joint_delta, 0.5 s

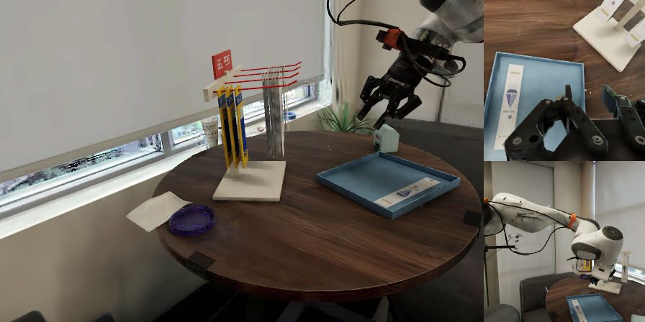R joints -11 4 -12 -111 46 116 57, 614 -93 148, 35 55 -76, 94 -25 25, 47. Camera 302 626 386, 67 -63 -39, -71 -70 -9

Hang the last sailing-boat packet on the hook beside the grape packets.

R538397531378222546559499
